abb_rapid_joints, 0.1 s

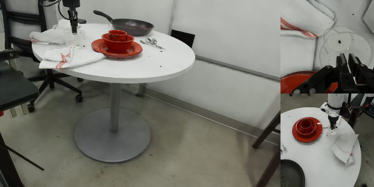R joints 5 30 0 -128 -3 161 34, 545 52 80, 3 0 -100, 44 90 2, 12. Camera 10 -765 342, 69 49 -53, 63 -77 11
MoveAbsJ [4.9,29.5,0.1,-128.5,-2.6,160.7,33.6], vmax, fine, tool0;
g_MoveTo 11.6;

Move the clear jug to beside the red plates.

MoveAbsJ [-4.7,20.5,6.3,-134.8,4.1,158.4,23.1], vmax, fine, tool0;
g_MoveTo 32.0;
